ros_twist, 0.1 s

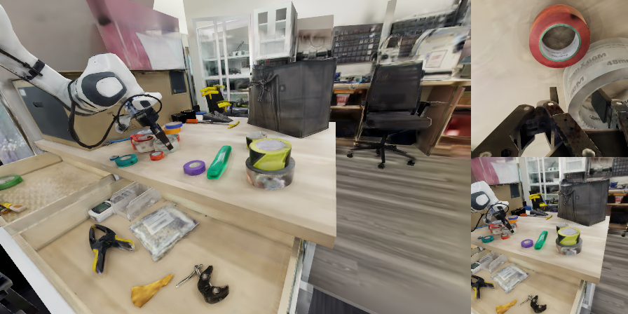R 724 -54 32, 29 -18 -94, 53 85 0, 42. Camera 269 -600 281, 79 42 -44, 43 -90 -7

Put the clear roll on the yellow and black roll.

twist: {linear: {x: -0.007, y: -0.001, z: -0.003}, angular: {x: 0.00, y: 0.00, z: 0.00}}
gripper: {position: 0.043}
